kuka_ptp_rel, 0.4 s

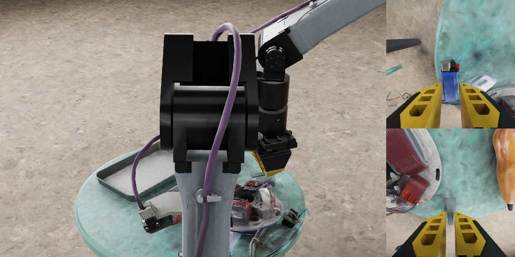R joints 37 106 70 -55 1 -24, 264 -140 37, 1 -2 -100, 87 -49 2, 9. L joints -48 103 65 -51 0 -96, 204 98 27, -1 0 -100, 74 -67 -1, 24. Camera -286 662 642, 60 -65 -48, -74 -68 0

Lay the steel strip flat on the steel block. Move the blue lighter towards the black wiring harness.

R: PTP_REL {A1 0.04, A2 -0.08, A3 -1.05, A4 0.93, A5 0.00, A6 0.05}
R: GRIP(0.0)
L: PTP_REL {A1 -0.05, A2 0.22, A3 -0.61, A4 0.89, A5 -0.12, A6 -0.05}
L: GRIP(13.5)
